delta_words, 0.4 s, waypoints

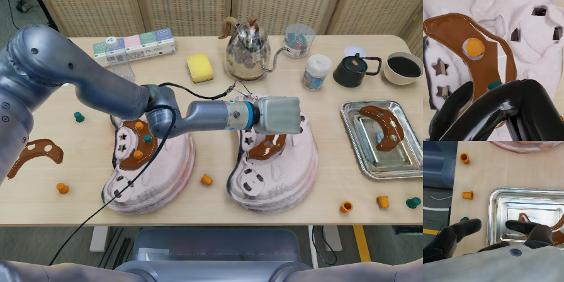R 486 511 322, -43 90 -7, -10 4 99, 31, tips 2 97 115, -10 123 141, -19 80 94, -33 81 77, -49 81 65. L 150 576 380, 8 99 10, 100 -8 -3, 46, tips 16 91 119, 36 129 140, 34 77 90, 45 78 69, 61 79 61. Camera 700, -1 86 52, 100 1 0

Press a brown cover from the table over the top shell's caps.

R right 0 tipaway 0 open 5t500500499i500499500 L down 8 close 46t500500500i500500500
